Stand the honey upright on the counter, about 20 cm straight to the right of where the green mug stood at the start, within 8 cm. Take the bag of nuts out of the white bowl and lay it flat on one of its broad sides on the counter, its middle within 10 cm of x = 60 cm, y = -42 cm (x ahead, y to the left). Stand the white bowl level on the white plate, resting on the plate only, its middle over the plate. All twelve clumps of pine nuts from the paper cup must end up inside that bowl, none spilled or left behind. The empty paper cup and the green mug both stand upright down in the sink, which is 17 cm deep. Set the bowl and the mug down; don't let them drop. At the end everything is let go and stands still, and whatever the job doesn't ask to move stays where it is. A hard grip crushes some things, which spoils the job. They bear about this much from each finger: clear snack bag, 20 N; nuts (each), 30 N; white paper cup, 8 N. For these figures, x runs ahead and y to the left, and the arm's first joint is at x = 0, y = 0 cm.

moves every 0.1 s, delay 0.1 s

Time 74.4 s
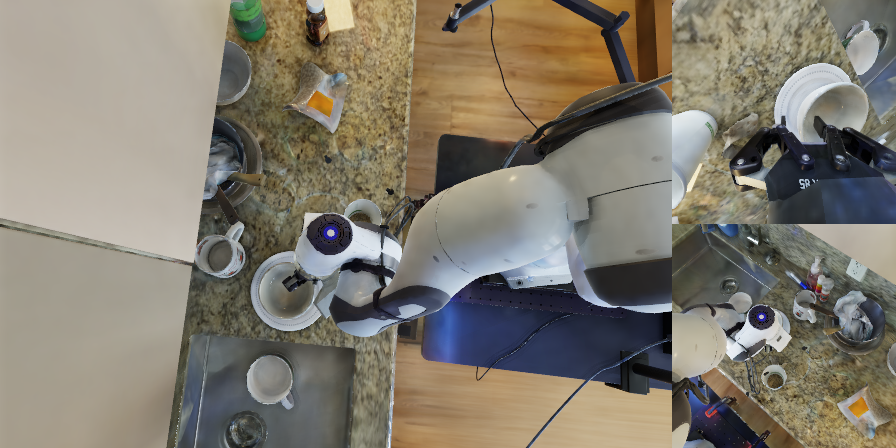C581 R483743259483598486424478439057e572597271

R502500500500500499526
R502499500500500500517
R501499500500500500509
hold
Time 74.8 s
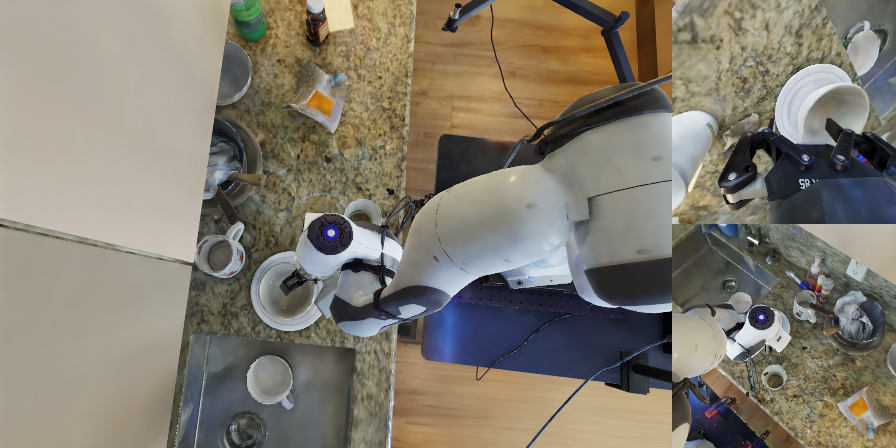C581 R483743259483598486424478439088e572597271

hold
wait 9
R503485502
R505471504
R509458509495506497500
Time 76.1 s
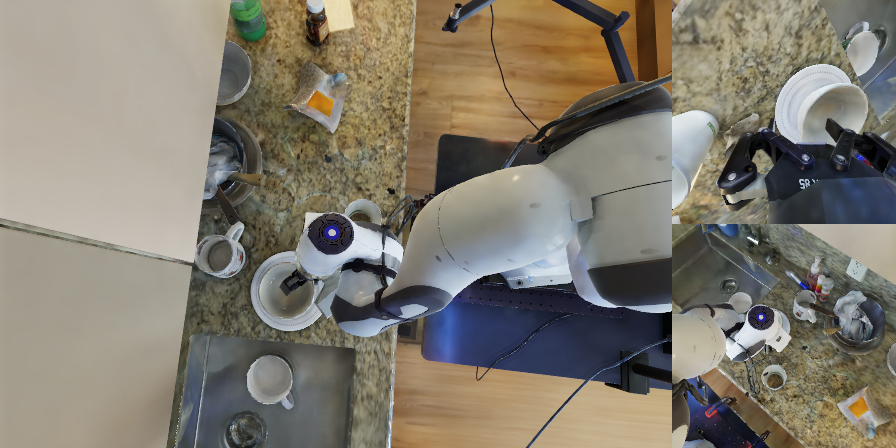C581 R484741259483598486424478439088e574596271

R513451513491512494500
R518452521487517492500
R522456526485519491500
R524464530484519492500
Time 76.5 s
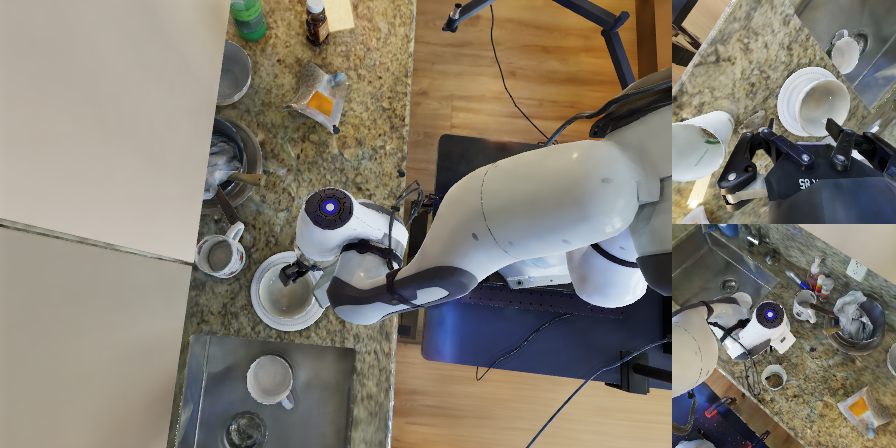C581 R487729262486597479417477450088e584591273

R525470531484518492500
R526476531484516493500
R526479532484515494500
R526484533484515495500
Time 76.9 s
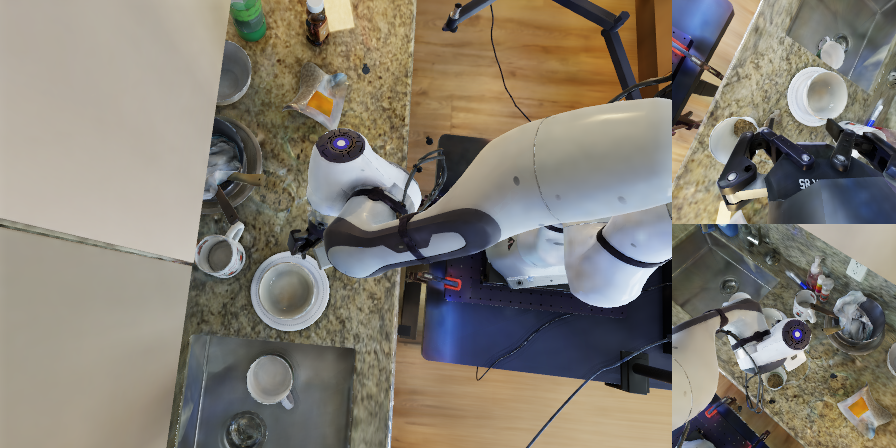C581 R494719272490593466407479470088e594589276

R526487534485515495500
R527493534485515495500
R527497534484515496500
R527502534484515496500
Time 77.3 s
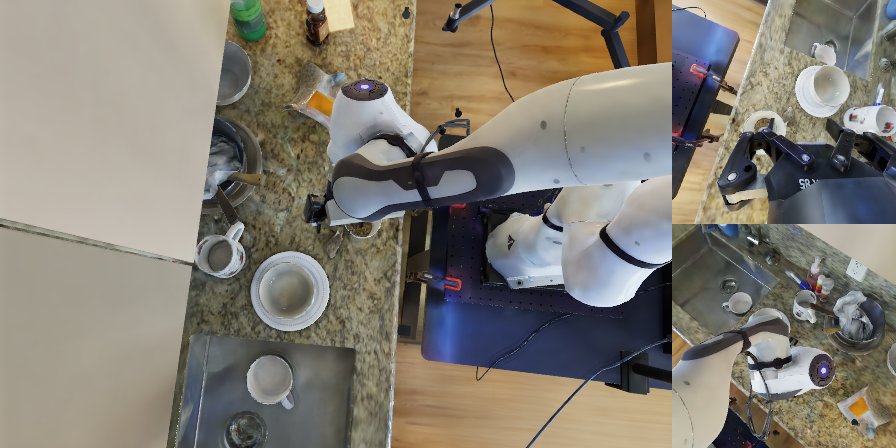C581 R503716282489587453403481488088e600588279

R526505534485515497500
R525509534485515497500
R525513533485516497500
R523518532484516497500
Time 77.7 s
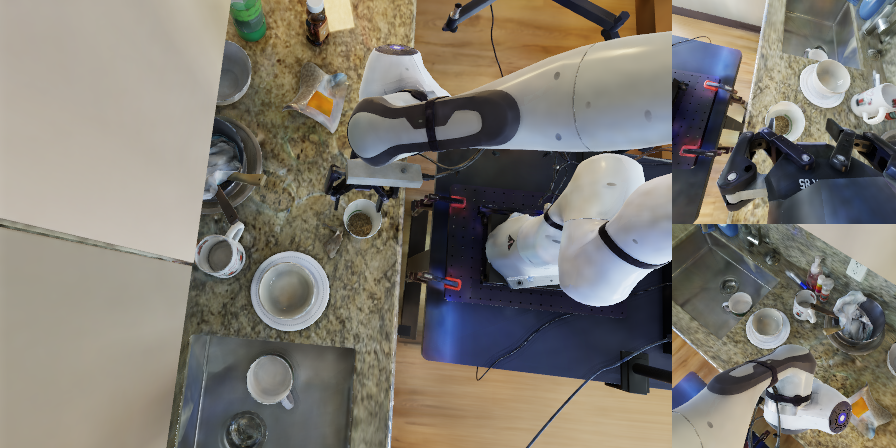C581 R513717292484579441401484506088e601588282

R520522530485516497500
R514521525488513497500
R509523519488513497500
R505522515489512497500
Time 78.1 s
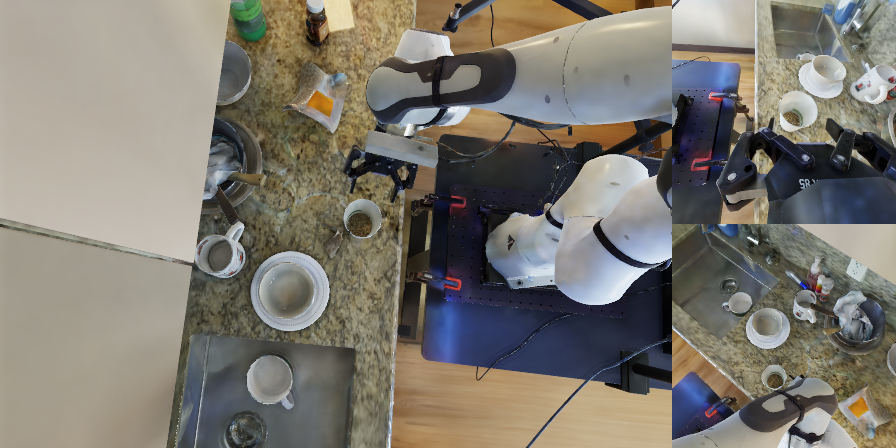C581 R520720298476570433403489523088e599589286

R504521513490512497500
R502518513492509497500
R500517510493508497500
R497515508494507498500
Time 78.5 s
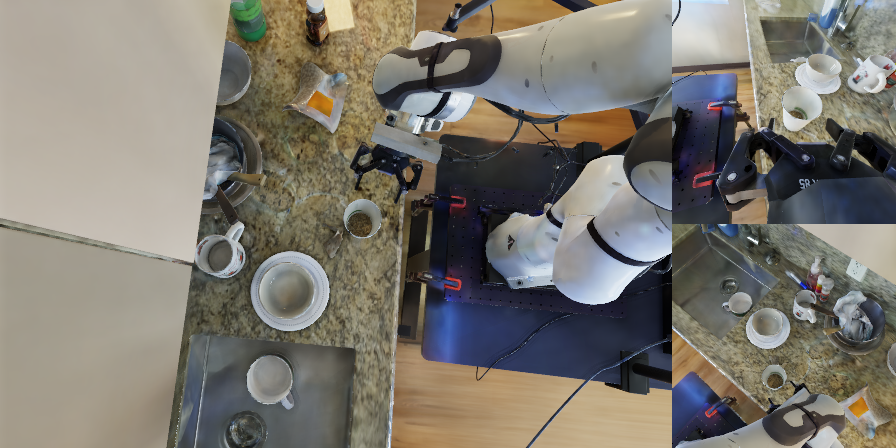C581 R522724300470563428406494534088e594590290

R495515507494508498500
R495516507494508498500
R496517507493508498500
R497516508494507498500
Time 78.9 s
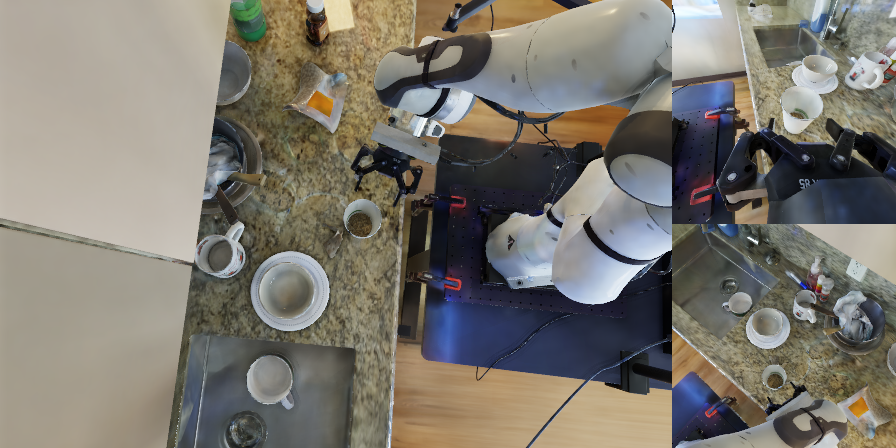C581 R522726298466558426408497540088e591592292

R498514510497505499500
R498511511499503499500
R497508511
R497507511
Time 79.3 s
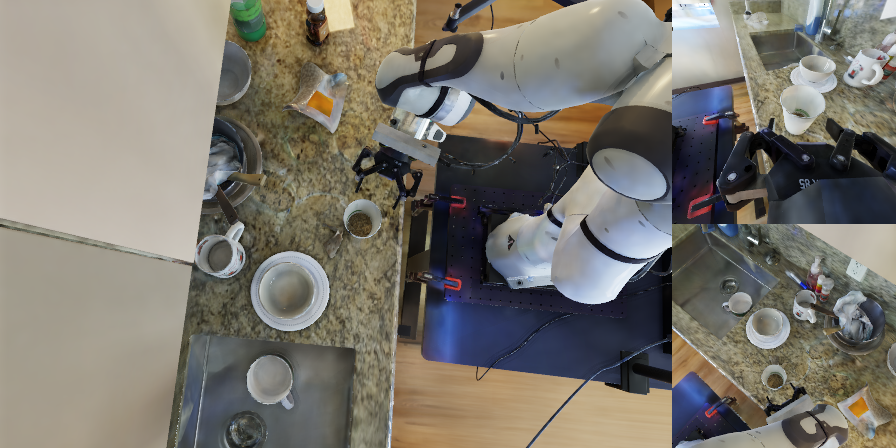C581 R522728298464556425410500543088e588593293

R496507511
R497506510
R498506507
R499504504
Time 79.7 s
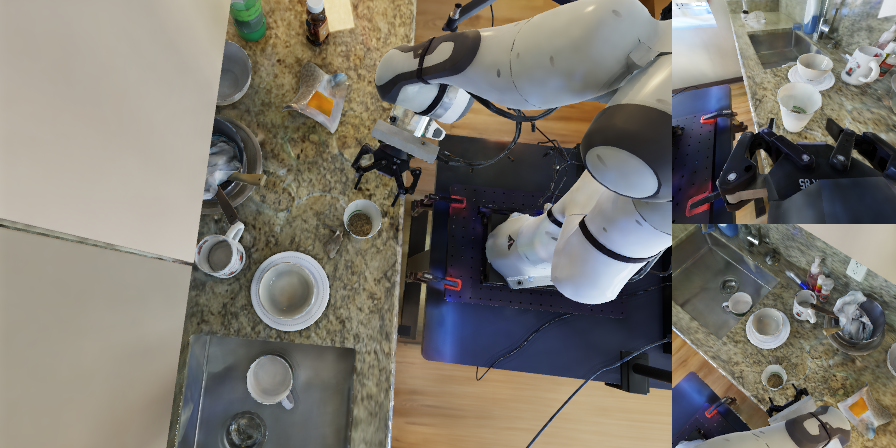C581 R521729300463556426411500545088e587593294

R500502501
hold
hold
R500498499
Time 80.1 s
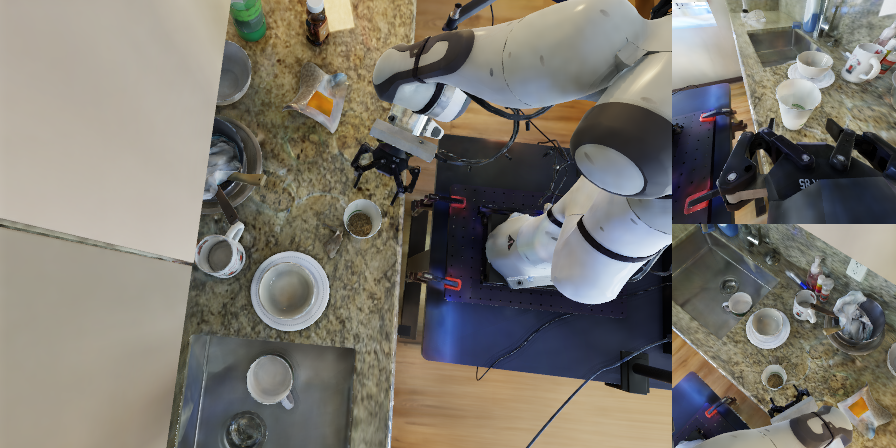C581 R521730301463556426411500545088e585594295

R500498499
R500498499
R500498499
R500498499
R500498499
R500498499
R495505490
R491513481
R489519474
R490524472
R493527476502499497500
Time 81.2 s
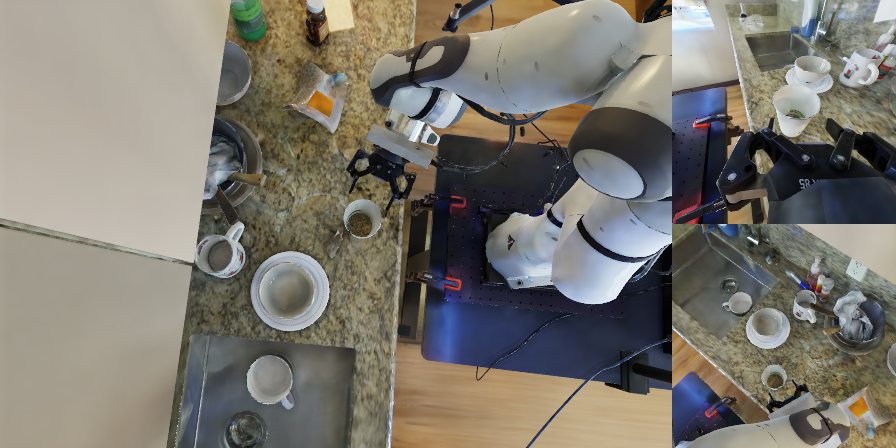C581 R518731296461554425411499546088e583594294

R497524484503499497500
R498522488503499497500
R499520491503499498500
R499519492503500498500
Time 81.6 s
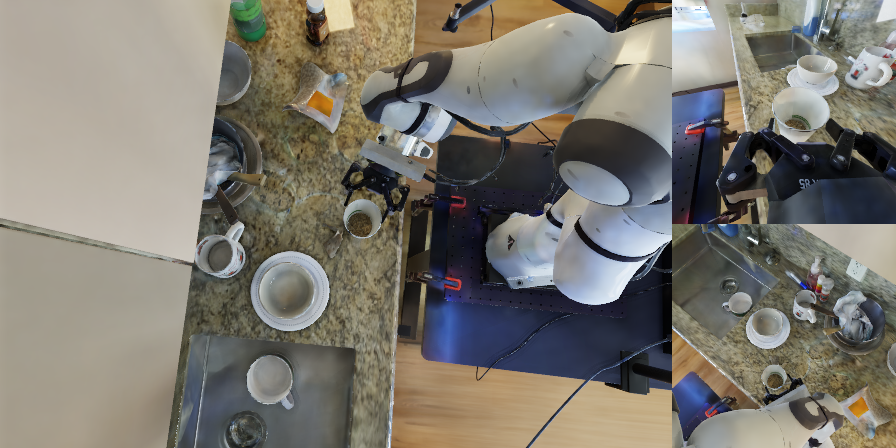C581 R515734291462553424411500545088e580596294

R499519492503500498500
R499519492503500498500
R499519491503499497500
R500518491503499497500
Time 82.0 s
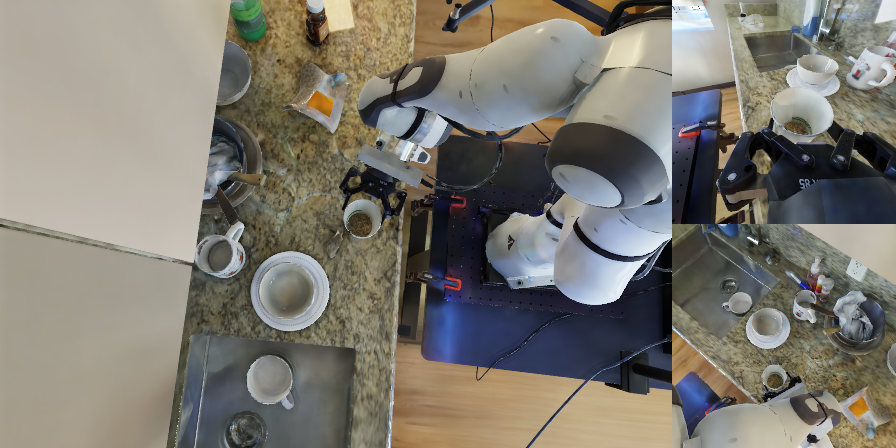C581 R514736289461553425411499545088e578597294

R500517493503499497500
R501515496504499498500
R502514498504499498500
R502513499504500498500
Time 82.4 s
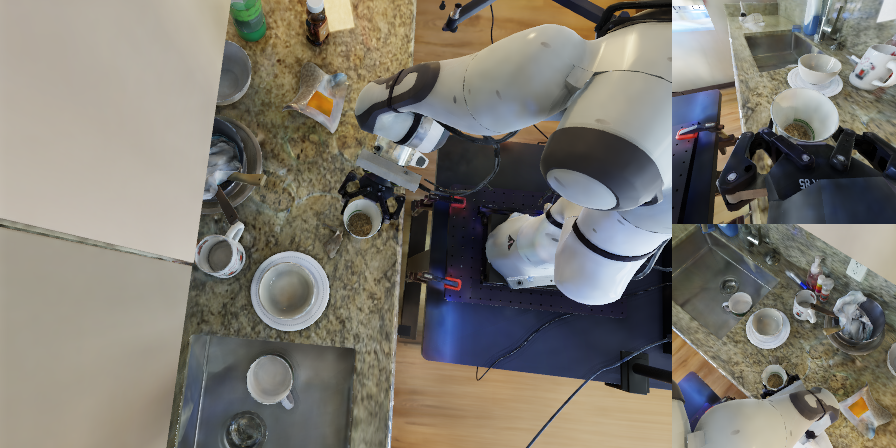C581 R514738287462553424411500545088e576597294

R502512499503500498500
R502512499503500497500
R503511498502499498500
R502508498
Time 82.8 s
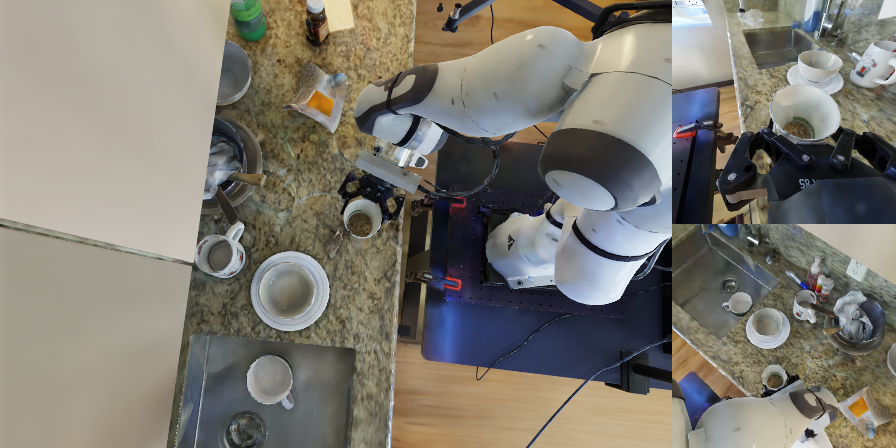C581 R514739287462555425411500545088e576598293

R501504499
hold
hold
R499498501
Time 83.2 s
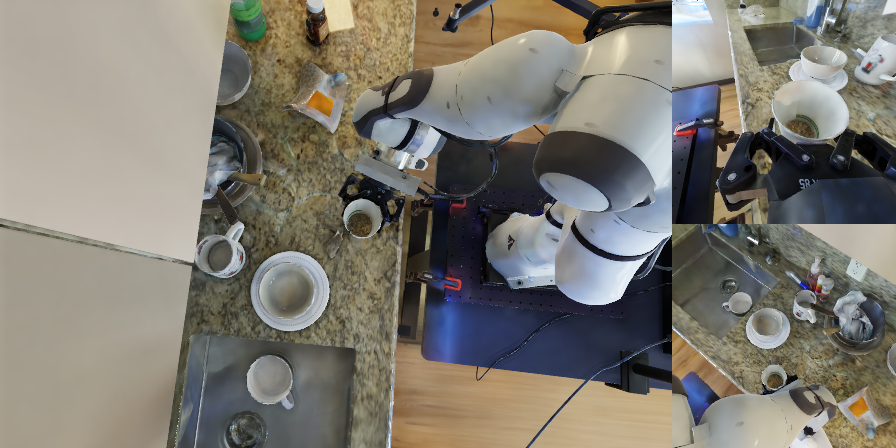C581 R514741286463556426410500544088e575598293

R499498501
R499498501
R499498501
R499498501
R499498501
R499498501
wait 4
R501499500500500500493
R501499500500500500493
R501499500500500500495
hold
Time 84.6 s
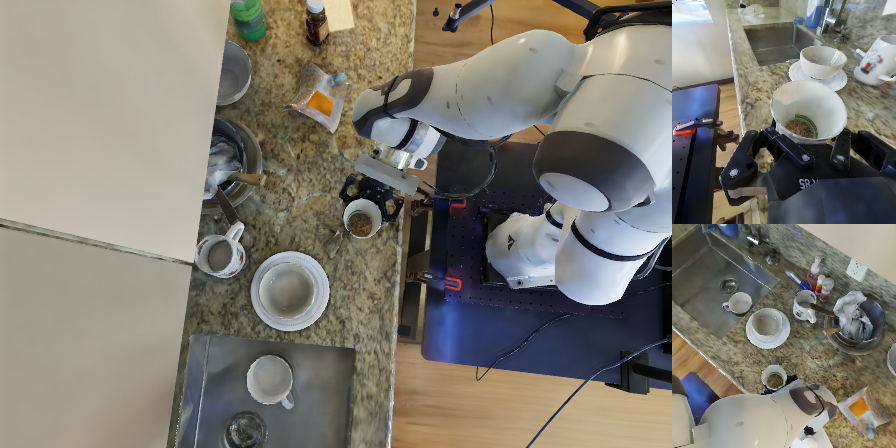C581 R514741287463556426410500544080e575598293

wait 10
R501491500
R501482500
R499471497498504497500
R498463495497508493500
R489457482494512489500
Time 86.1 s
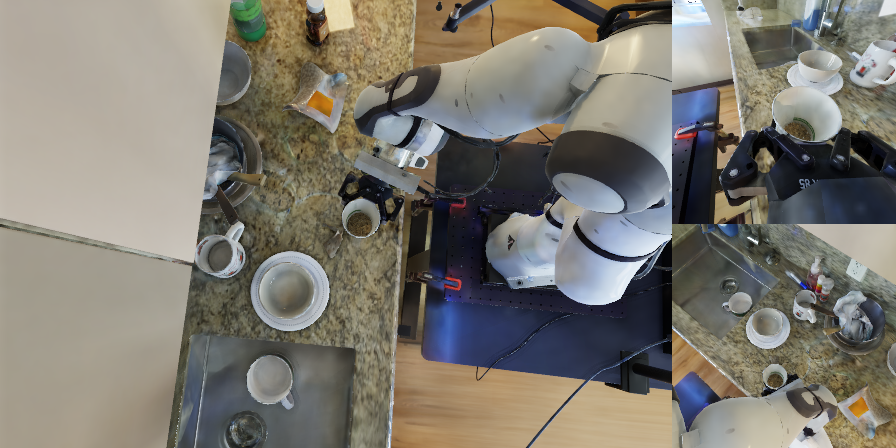C581 R513737287462555426411501547080e579596292

R481454471492515485500
R476460463493514485500
R473467460493513487500
R472474460493513488500
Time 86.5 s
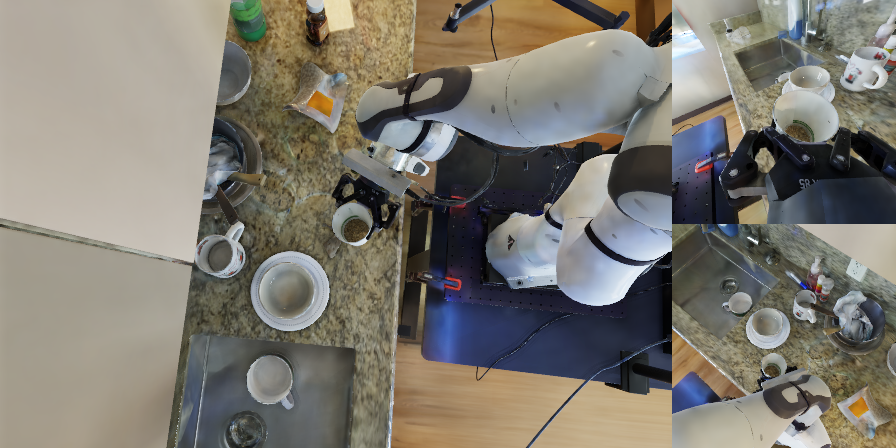C581 R507724280459554427419515557081e589591287

R473479462493512489500
R472482463493512489500
R471483463492512489500
R470484462492511490500
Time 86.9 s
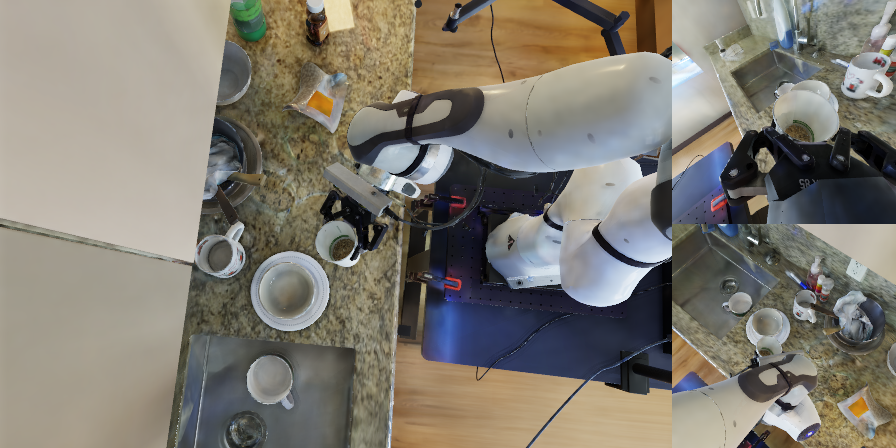C581 R499717269456553428428528564081e594589282

R469485462491511490500
R466488462491511490500
R464491461490511490500
R465494463491510491500
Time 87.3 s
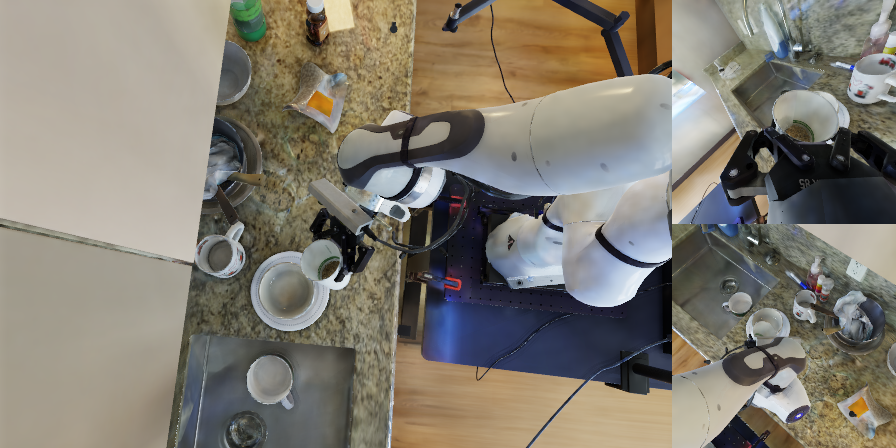C581 R492713258453551428439540568081e595589279

R471499471493507492500
R473504476494506493500
R474508479495506494500
R474510480495505494500
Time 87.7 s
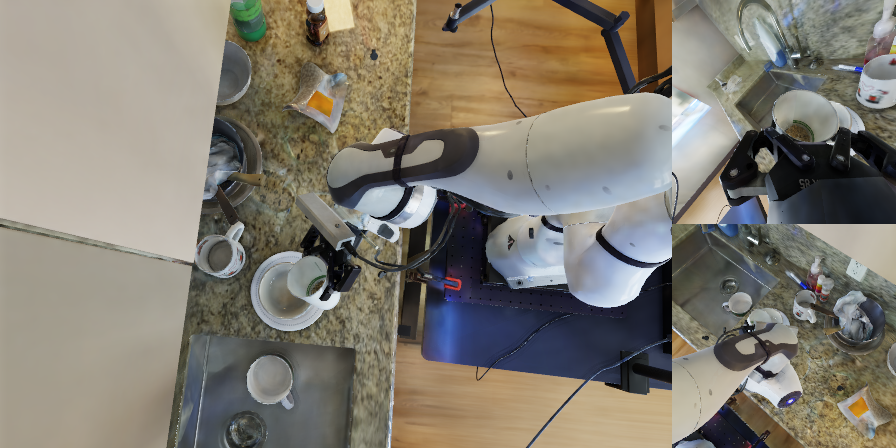C581 R486710250451548427446549569081e593589277

R476511481496504495500
R478511482496504495500
R480510485497503496500
R482510486497503496500
